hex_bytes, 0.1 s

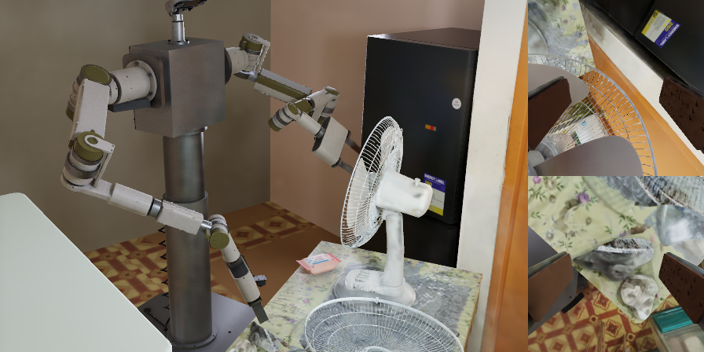R -17 940 1479, 36 93 10, 29 -1 -96, 83. L 316 663 1957, 77 63 13, 34 -56 76, 84. Camera 1042, 0 34 94, 100 0 0

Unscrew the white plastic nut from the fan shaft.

80080080080080080000B79C78882482774F884003
